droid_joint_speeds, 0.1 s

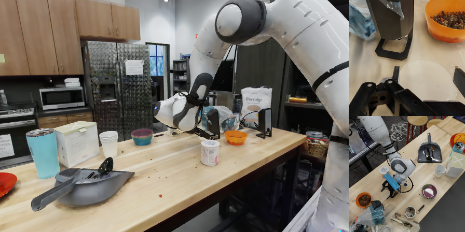R joints 8 37 -7 -106 -57 114 -40, 578 -178 43, -13 -83 -54, -99 17 -2, 78. Camera -27 520 385, 76 -60 -24, -63 -78 -2

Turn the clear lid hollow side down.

[0.10, -0.06, -0.10, -0.02, 0.08, 0.06, 1.40, 0.33]
